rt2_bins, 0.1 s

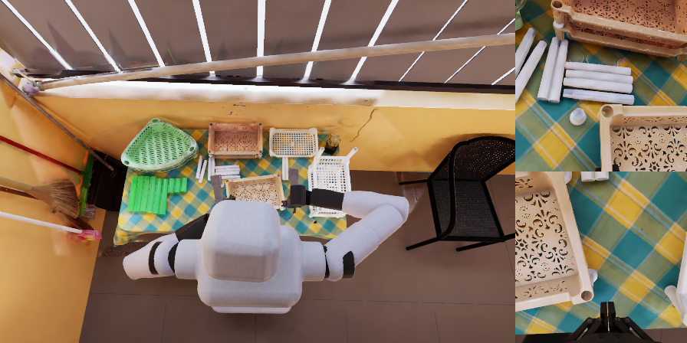R 237 -172 81, -1 -1 -100, -5 -100 1, 0. L 280 119 57, 52 -6 -85, 15 -98 16, 13. Camera 7 -9 1309, 31 -1 -95, 2 -100 1

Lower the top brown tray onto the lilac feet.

0 129 130 127 128 128 128 255 128 128 128 128 128 128 255
